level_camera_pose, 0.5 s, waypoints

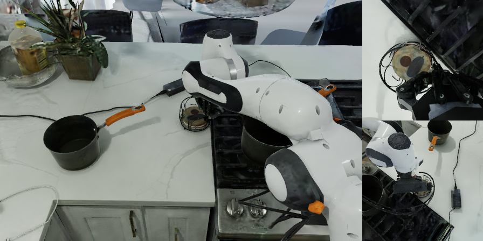R 97 791 804, -2 100 2, 68 3 -73, 5. Camera 855, 0 71 71, 100 0 0
R524698451498600502568503427005

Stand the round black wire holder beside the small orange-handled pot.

R523690449498600501568502427000
